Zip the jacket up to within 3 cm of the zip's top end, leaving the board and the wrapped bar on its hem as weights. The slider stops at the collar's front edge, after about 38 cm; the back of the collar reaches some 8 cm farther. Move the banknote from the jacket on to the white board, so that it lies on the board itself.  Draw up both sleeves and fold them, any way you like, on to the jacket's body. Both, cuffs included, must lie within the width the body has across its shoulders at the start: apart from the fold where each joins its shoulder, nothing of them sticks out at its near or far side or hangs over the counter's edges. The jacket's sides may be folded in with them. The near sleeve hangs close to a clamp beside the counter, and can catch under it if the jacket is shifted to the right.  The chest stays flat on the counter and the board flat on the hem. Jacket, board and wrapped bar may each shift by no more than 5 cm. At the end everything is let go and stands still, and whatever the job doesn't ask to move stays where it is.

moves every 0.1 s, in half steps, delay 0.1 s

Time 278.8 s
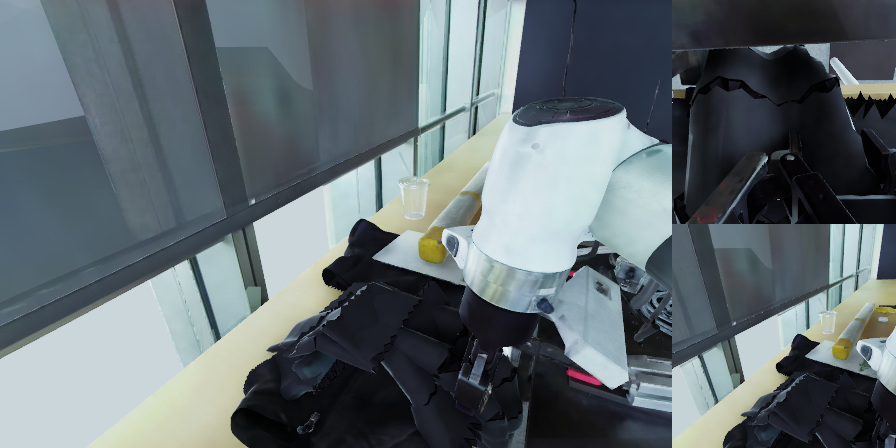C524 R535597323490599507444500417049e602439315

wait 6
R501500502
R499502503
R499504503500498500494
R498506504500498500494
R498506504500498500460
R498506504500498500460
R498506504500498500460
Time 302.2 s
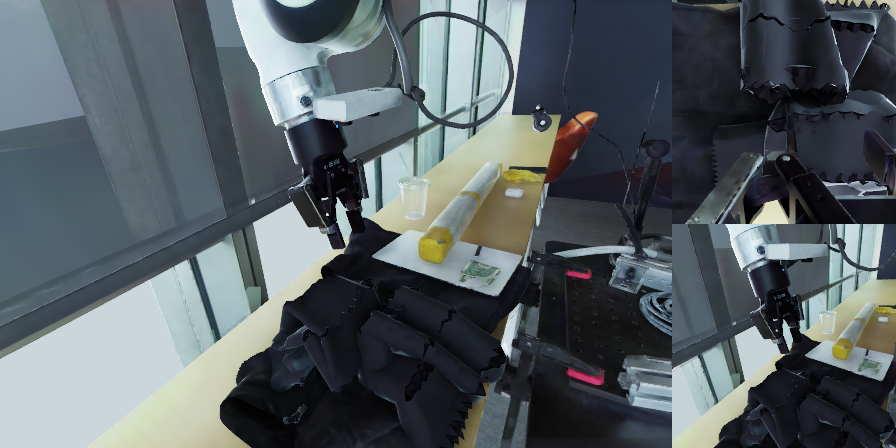C524 R504556353522596486445501417053e595446331

R643520465514498524500
R637522467513500523500
R634528466514500524500
R629534467514498524500
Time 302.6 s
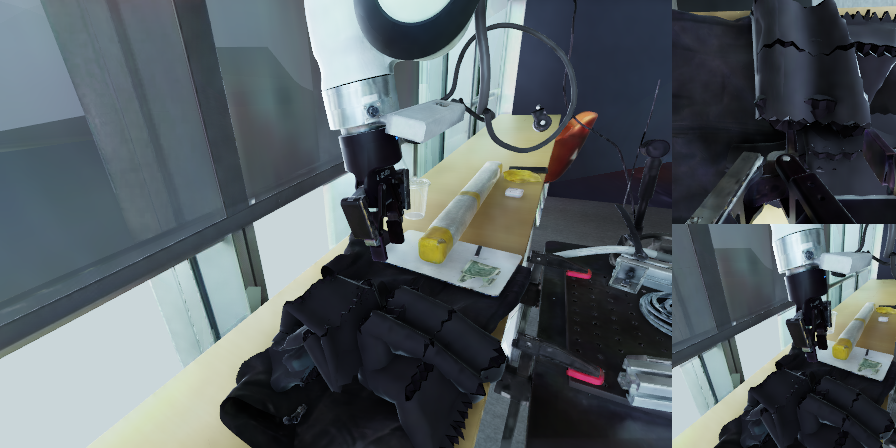C524 R516560351514599492444501417053e607435328

R614532470513498523500
R605540471512498521500
R592540472512498521500
R583540474511498519500
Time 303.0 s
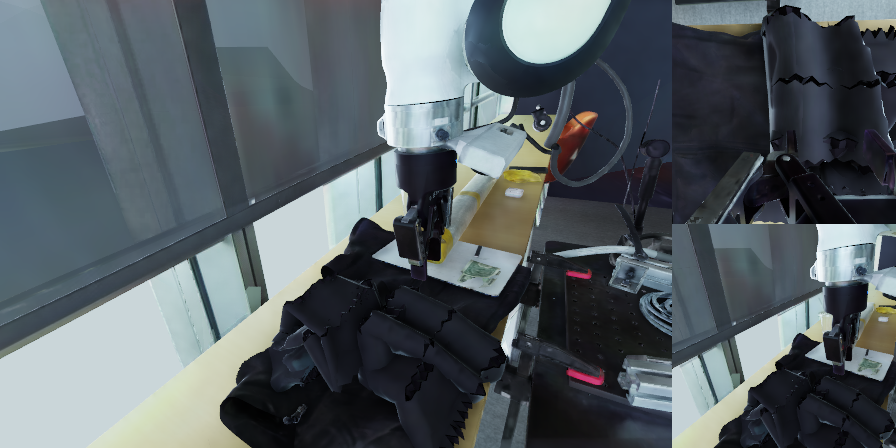C524 R529568348503600499445501417053e617430326

R565524478507498514500
R557518481506498513500
R548512485505500511500
R545512485505500511500
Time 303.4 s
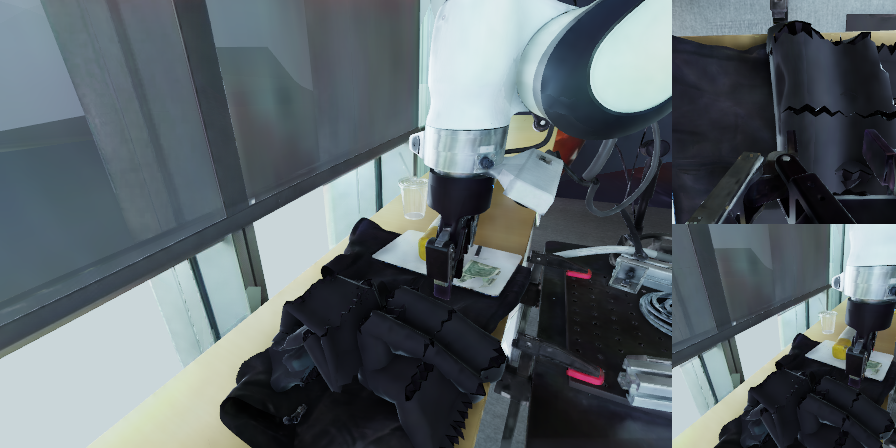C524 R534573346497600503445501417053e620428325

R543512486504498509500
R541510485504498509500
R538508485503498508500
R536506486503498508500
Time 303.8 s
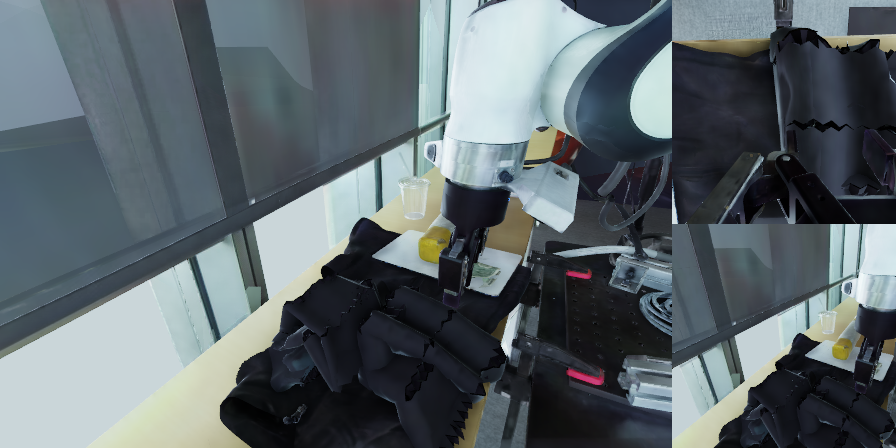C524 R537576346494600505444501417053e620428325

R534506487503498508500
R533504488503498508500
R530502487502498506500
R526498488
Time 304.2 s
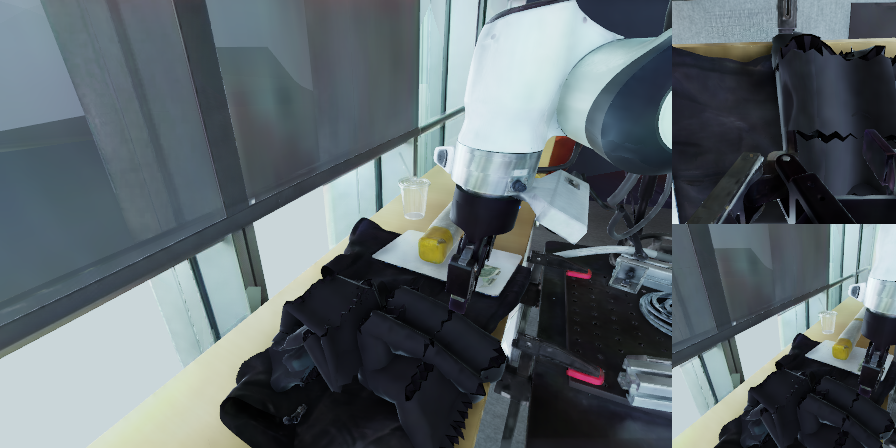C524 R539578345492600506444501417053e620428325

R523494487
R521494488
R521494491
R521494491
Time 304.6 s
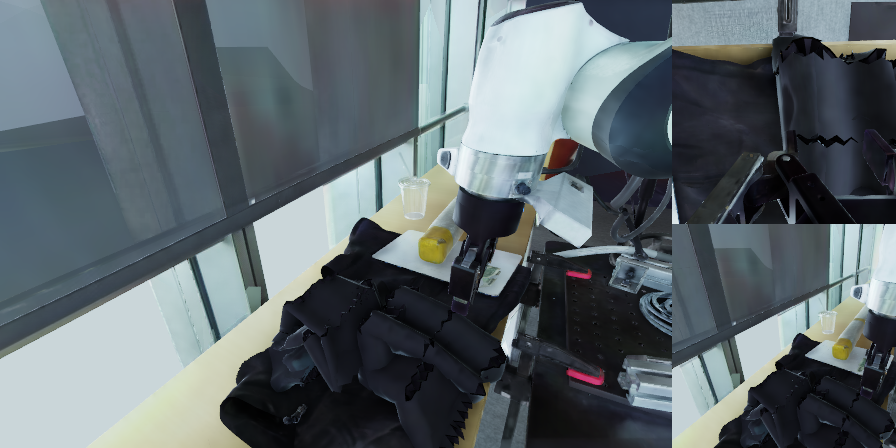C524 R539578345492599506445501417053e620428325

R521492491
R514490493
R508490494
R503494498
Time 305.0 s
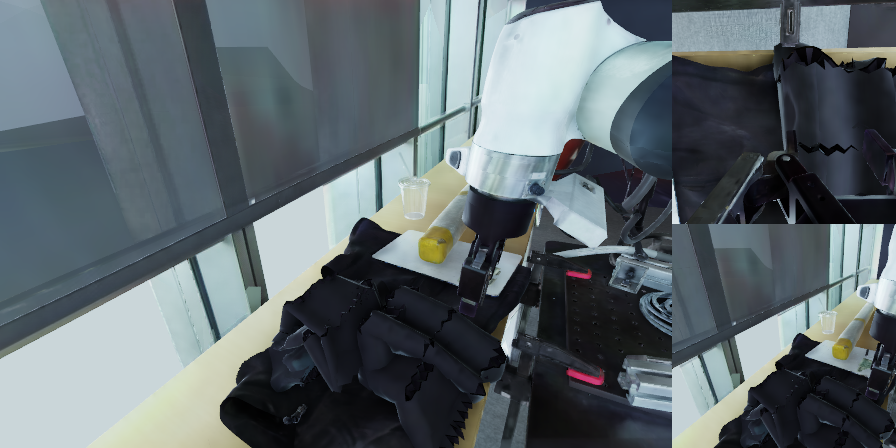C524 R542578344491599506445500416053e622428325

hold
hold
R497504502
R497504502
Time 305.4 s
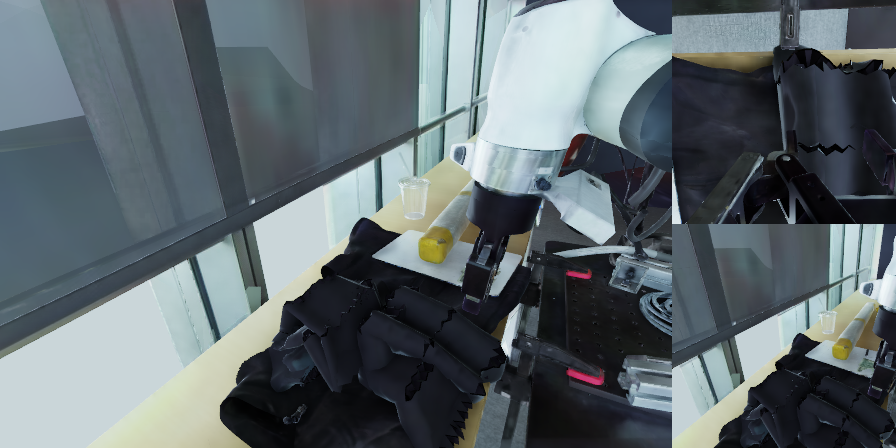C524 R542577343490599506445500416053e623427325

R497504502
R497504502
R497504502
R497504502
R497504502
R498526508
R502550513
R501566516502500499507
R502574518502500499507
R498568516500500500505
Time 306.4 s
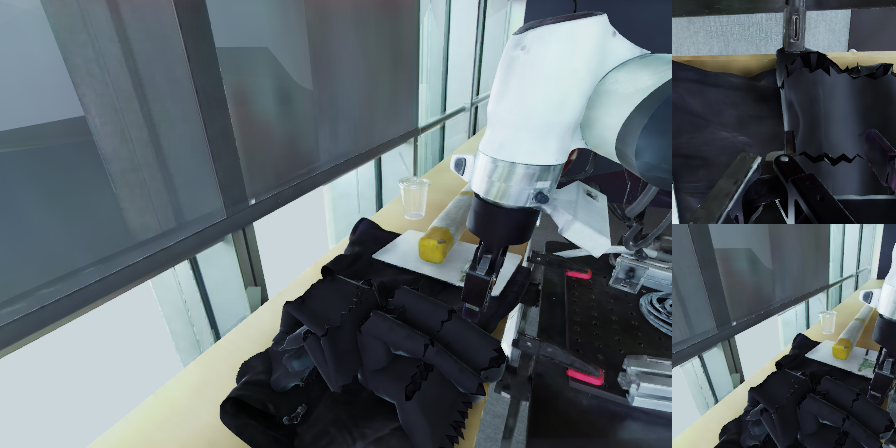C524 R543582344490599507445500417058e619429325

R493556514
R489548512
R486542507
R485538503
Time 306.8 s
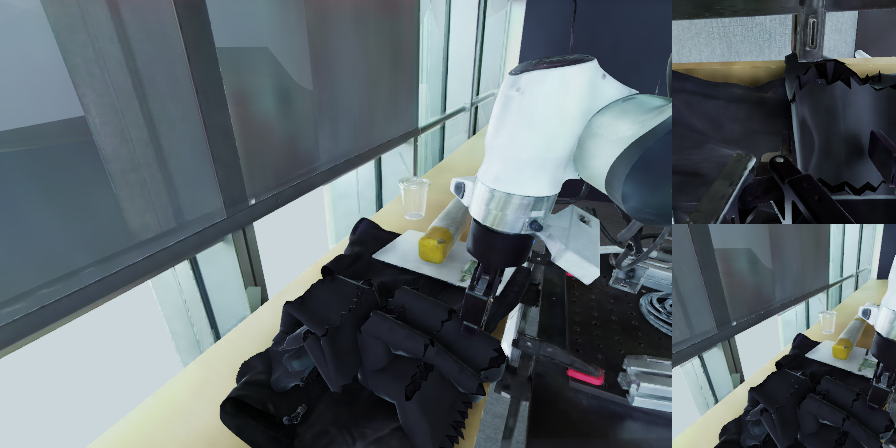C524 R544590346491599507444501417060e611433326

R487536502
R488532501
R488522501
R490520499
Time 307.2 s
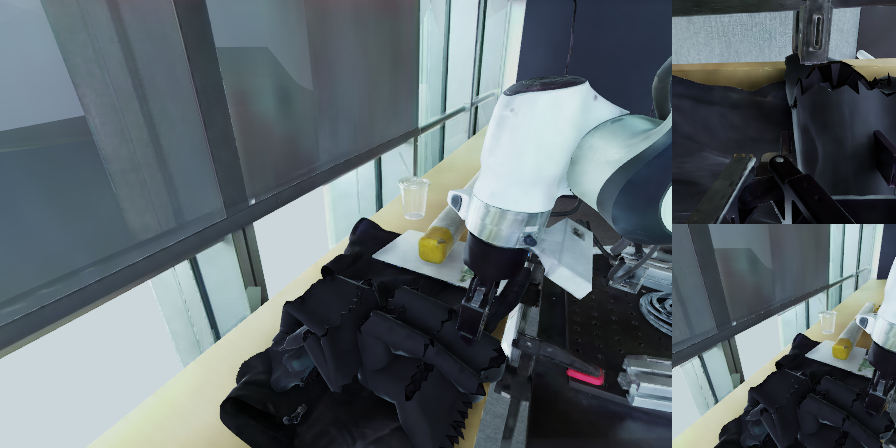C524 R543594347491599508445501417060e607436326

R490520499
R490522499
R490522499
R491518501
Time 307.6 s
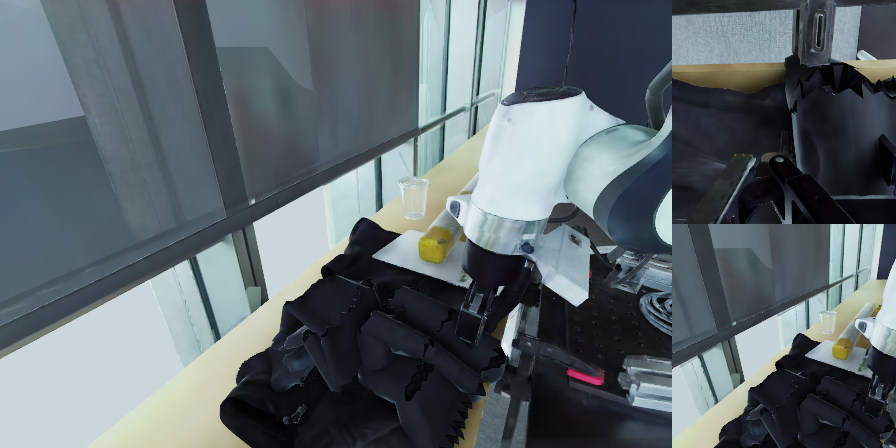C524 R543597347491599508445501417060e604437327

R491512501
R490508499
R492504498
R492504498
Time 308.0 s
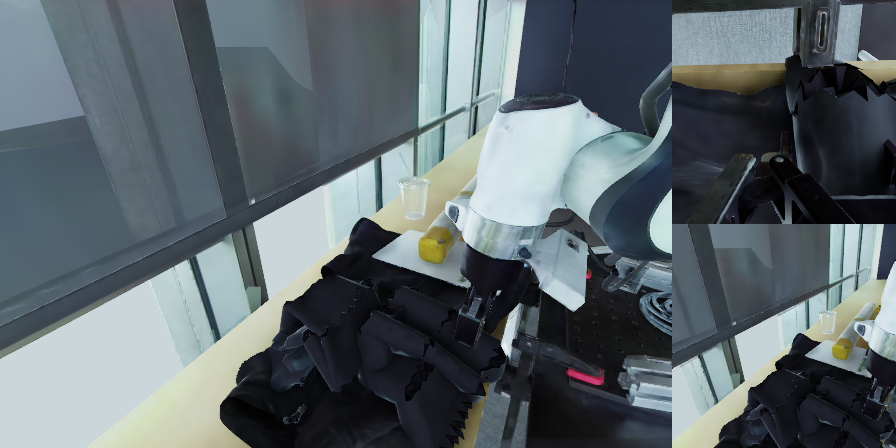C524 R543598347491599507444501417060e603438327

R494502499
R497502502
hold
hold
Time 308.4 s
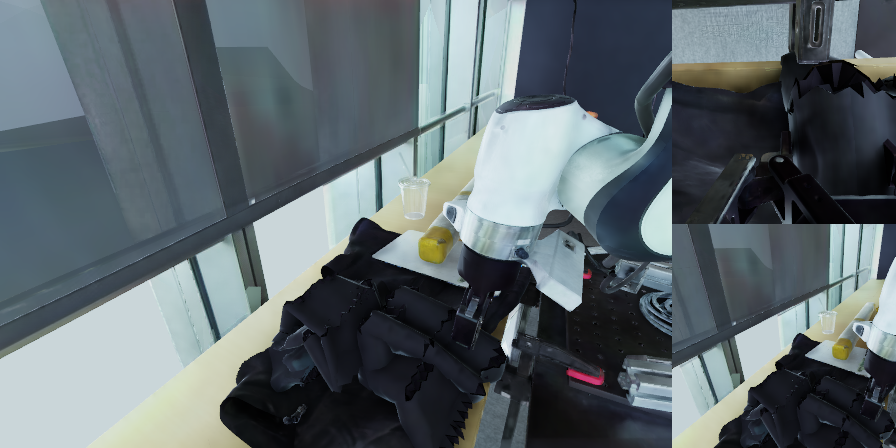C524 R542599347490599506445500417060e602439328

hold
hold
hold
R502500499500500500460
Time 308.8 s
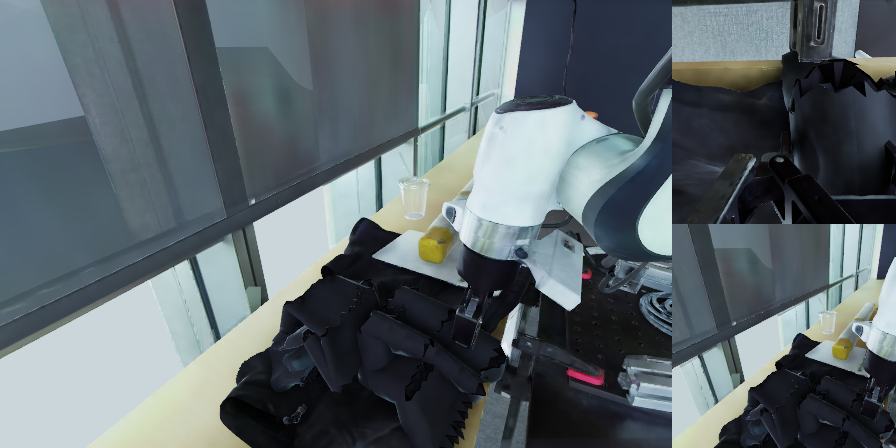C524 R542599347490599506445500416060e602439328

R502500499500500500460
R502500499500500500460
R502500499500500500460
R502500499502500499463
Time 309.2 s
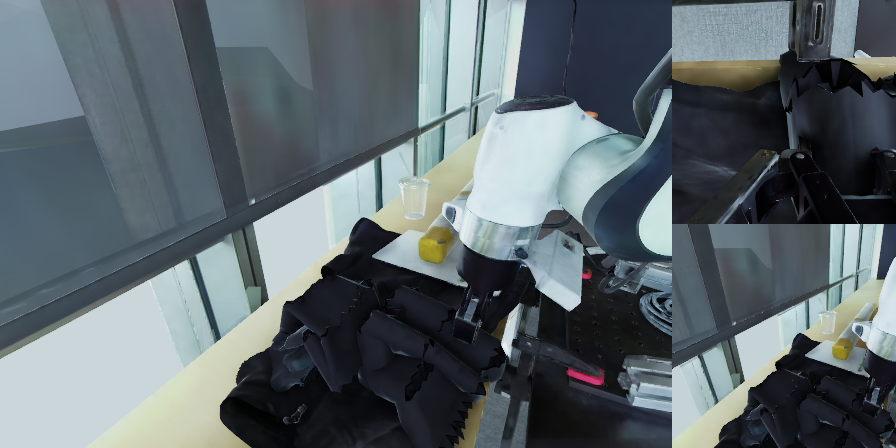C524 R542599347490599506445500416033e602439328

R505500504501502497472
R505500504501502497477
R505500504501502497478
R505500504501502497478
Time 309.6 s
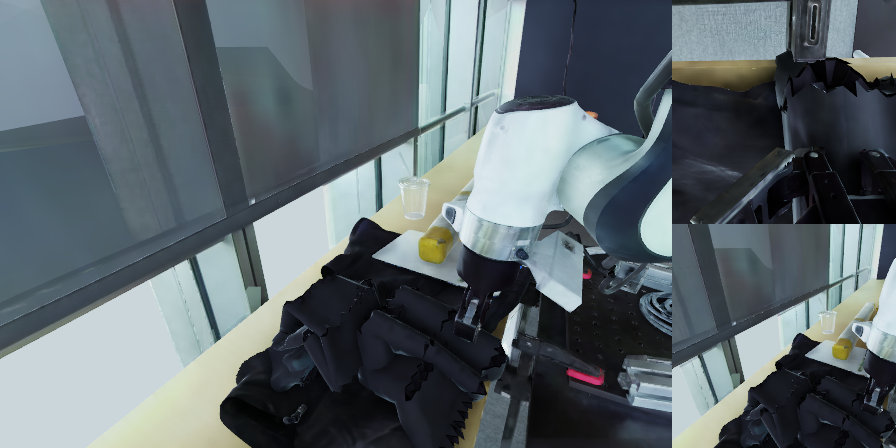C524 R542599346490599506445500416022e602439328

R505500504
R504500502
hold
hold
hold
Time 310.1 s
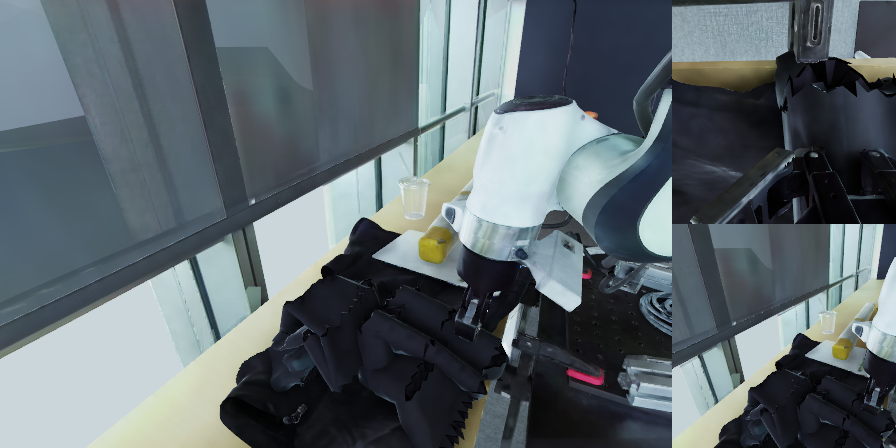C524 R542599347490599506445500416022e602439328

hold
hold
hold
R501490502
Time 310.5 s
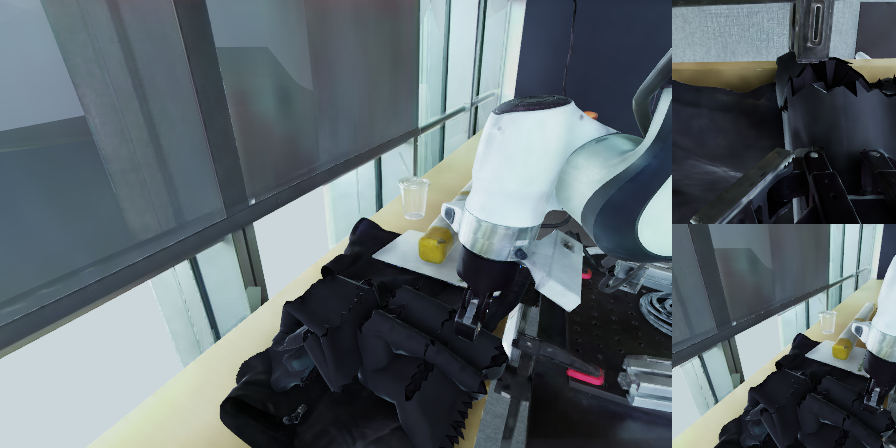C524 R542599347491599506445500416022e602439327

R499482503
R498472501
R497464502
R497456502
R497452502
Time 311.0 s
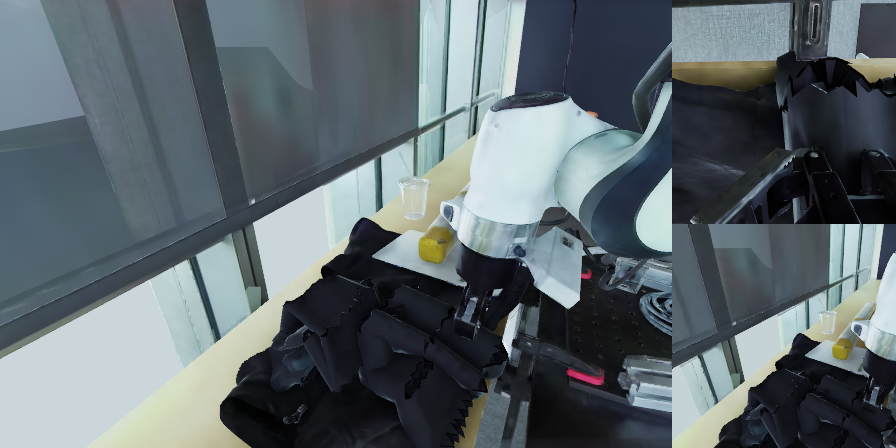C524 R542597347492599506445501416022e604438327

R497450502
R497448502
R498458501
R500468500
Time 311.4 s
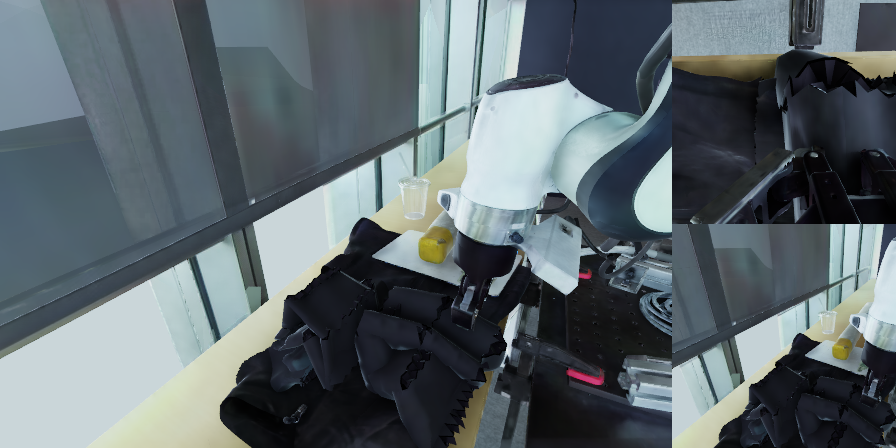C524 R541593347493600506445501417022e607436327

R503476501
R503482498
R505484497
R502484496
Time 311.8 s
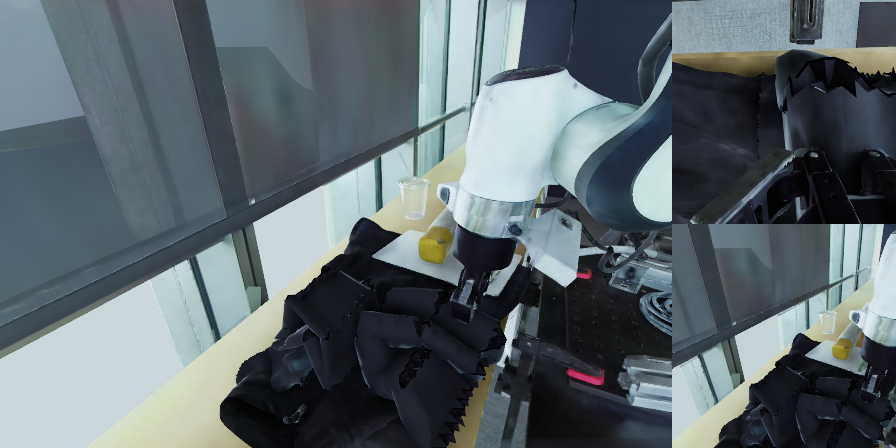C524 R541591348493600506444501417022e608434327

R501486494
R498488494
R498492494
R497496495
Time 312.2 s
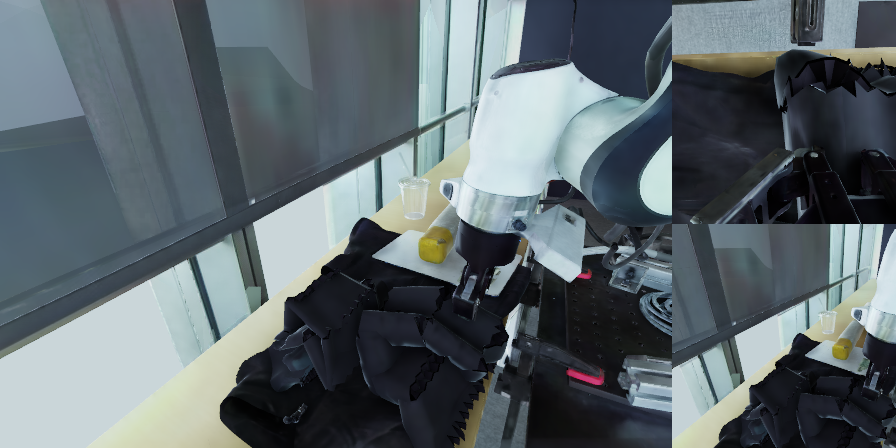C524 R542590348492599506444501417021e610433327

R497500495
R496502498
R496504498
R496504498
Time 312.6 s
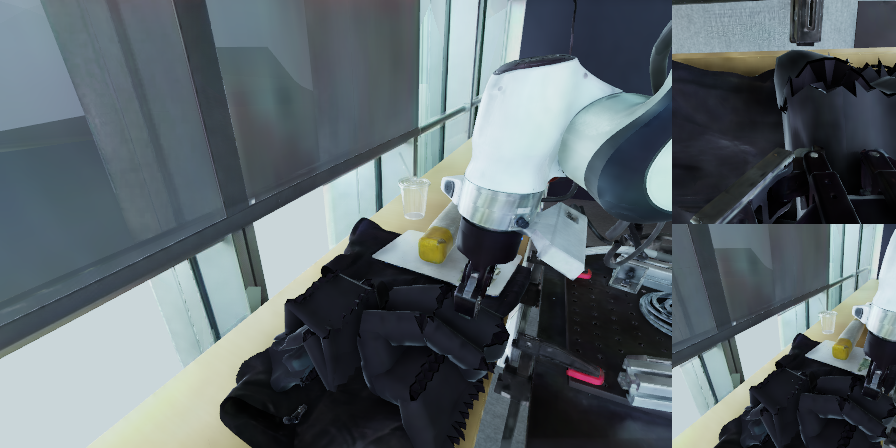C524 R542589347491599507444501417021e611433327

R496504498
R496504498
R497504499
R499504498
R500504500
R498504501
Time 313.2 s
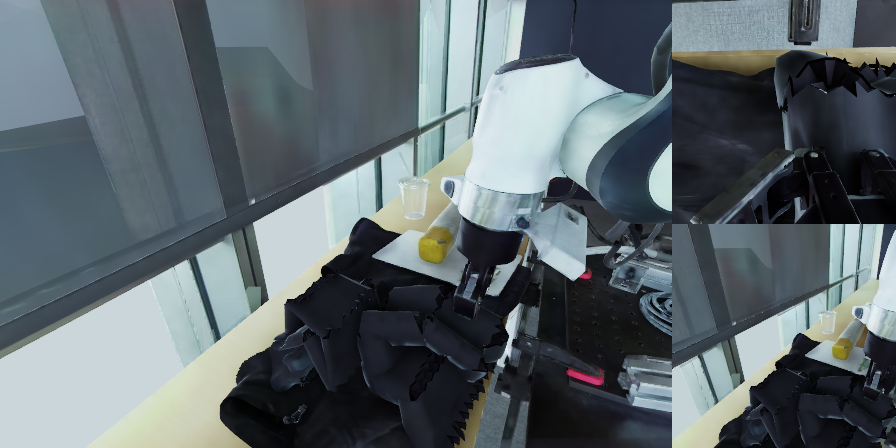C524 R541589347491599506445500416021e611433327

R499504503
R499504503
R498482504497500495490
R494460506492500488490
R489440512488500482490
R482422517486500478490
R473414520482498476490
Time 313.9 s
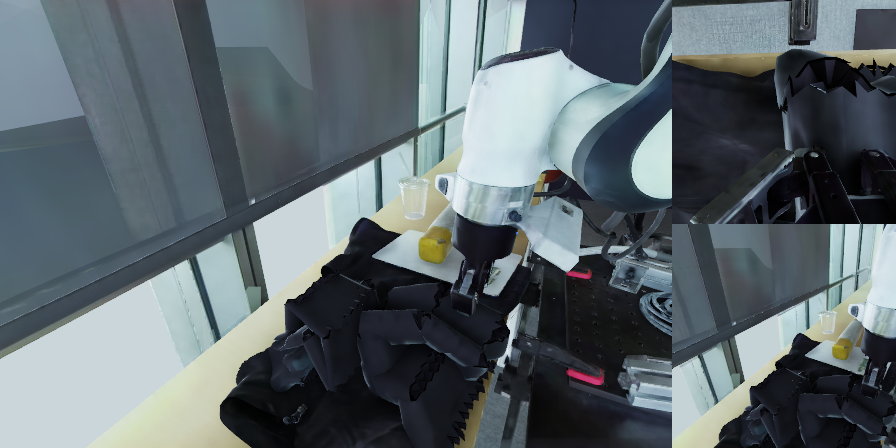C524 R541586348496600504444501417022e612432328

R468418521480498473490
R462428523477498472490
R458438523476498471490
R455454523476496471490
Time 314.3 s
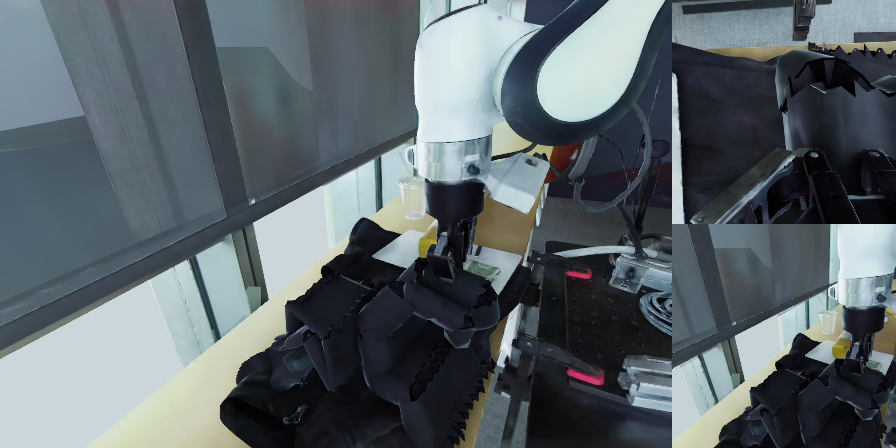C524 R537575352508600497444502417021e615431329

R454470518478496474490
R457484514480496477490
R464494507483496482490
R468498502483496485490
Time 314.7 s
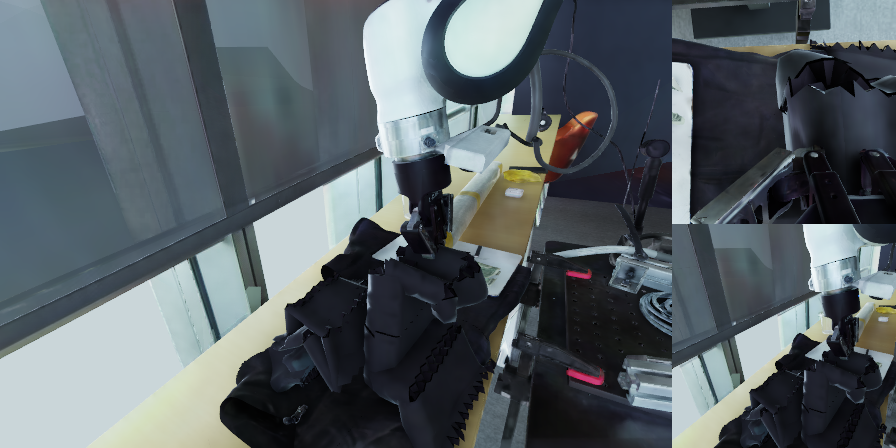C524 R532570357520597489444502418021e611434332

R471498500484496487490
R474496501485496488490
R474494501485496488490
R474492501485496488490
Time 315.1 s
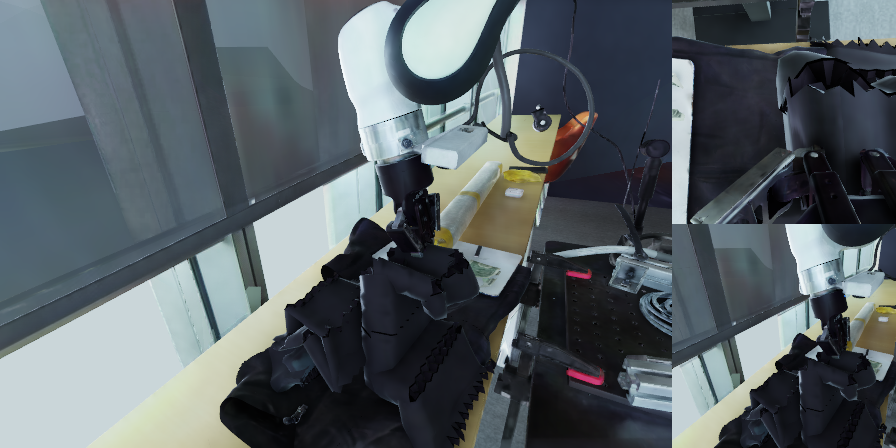C524 R529570358524596487444503417021e606437334

R476492499486496490490
R478492496487496492490
R483494492489496495490
R488494489489496495490
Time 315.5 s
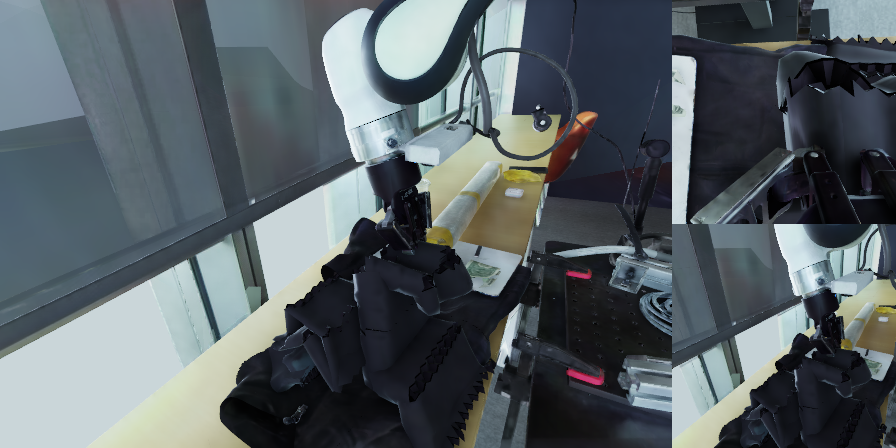C524 R527570360528595484444503417021e603440335

R491492487491496497490
R493492486491496497490
R494492487491496497490
R495492489492496498490
